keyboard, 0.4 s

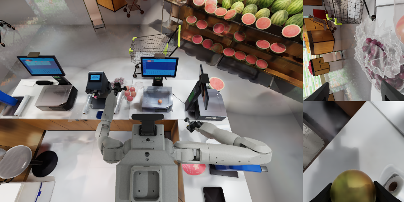R 377 1293 402, -16 96 25, 74 -5 67, 46. L -387 1253 916, 9 46 88, -2 89 -46, 59. Camera 1471, -1 88 48, 100 1 0

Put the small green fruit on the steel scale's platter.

R> a32 r10 w49 i4 e4 j4 x11
